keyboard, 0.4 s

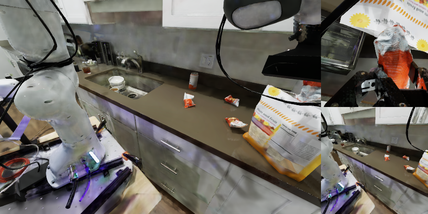R 400 123 309, 67 68 31, -55 17 82, 40. Camera 481, 0 57 82, 100 0 0

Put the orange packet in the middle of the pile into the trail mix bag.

> x39
